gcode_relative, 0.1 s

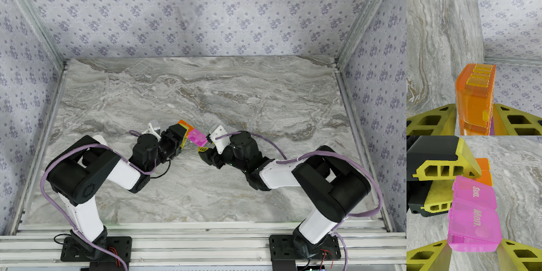R 302 -18 94, 57 71 -41, 78 -63 -1, 38. L 348 49 97, 75 -62 -23, 17 -16 97, 28. Camera -164 -15 963, 50 0 -87, -1 -100 -1

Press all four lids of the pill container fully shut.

T1 G91 G1 X0.0 Y0.0 Z0.0 A0.0 B0.0 C0.0 S0.0
T2 G91 G1 X0.0 Y-0.3 Z0.0 A0.0 B0.0 C0.0 S67.3
